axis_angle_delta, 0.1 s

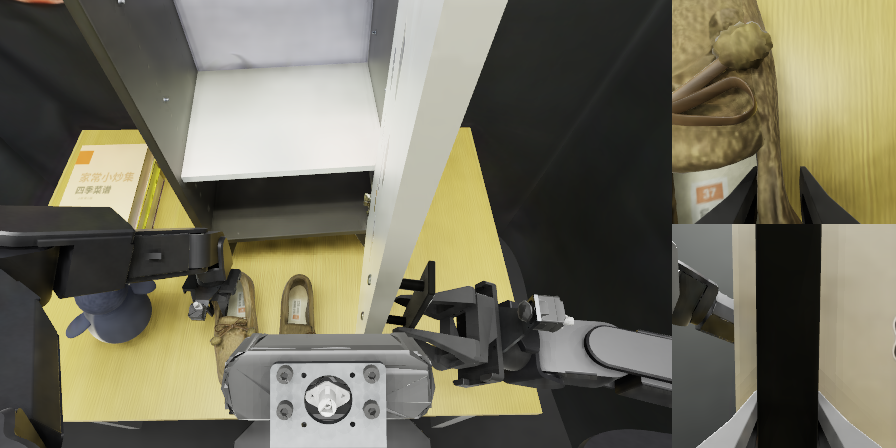R 191 -76 491, 13 93 34, 99 -13 0, 30. L 342 242 74, -43 2 -90, 4 100 0, 24. Camera 61 -1 886, 52 -1 -85, -1 -100 1

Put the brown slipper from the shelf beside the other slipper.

right position: 0.1 0.0 -0.2; rotation: -0.38 0.13 -0.92 0.3; gripper: 0.0
left position: -0.1 -0.4 -1.0; rotation: -0.84 -0.09 -0.54 0.6; gripper: 0.0
